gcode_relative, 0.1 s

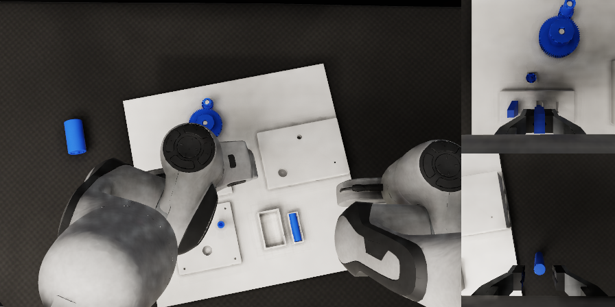R 429 -239 65, 0 0 -100, 3 -100 0, 34. L 459 90 40, 0 0 -100, 19 -98 0, 11. Camera 276 35 1121, 21 0 -98, 0 -100 0

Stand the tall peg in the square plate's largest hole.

T1 G91 G1 X-0.7 Y-0.5 Z-7.4 A0.0 B0.0 C0.0 S36.6
T2 G91 G1 X0.0 Y-0.2 Z-0.4 A0.0 B0.0 C0.0 S0.0
